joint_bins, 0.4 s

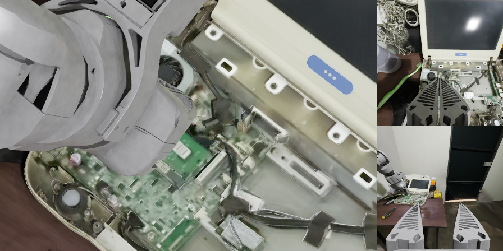R joints -143 4 9 -168 4 -24 7, 361 -263 213, 94 0 -34, 1 -100 3, 119. L joints -35 -25 -170 -55 155 26 4, 700 67 40, 42 -2 -91, -7 -100 0, 0. Camera 447 -143 804, 30 23 -93, 60 -80 -1

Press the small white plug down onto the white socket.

128 128 128 128 128 128 128 252 127 128 128 127 128 128 128 0
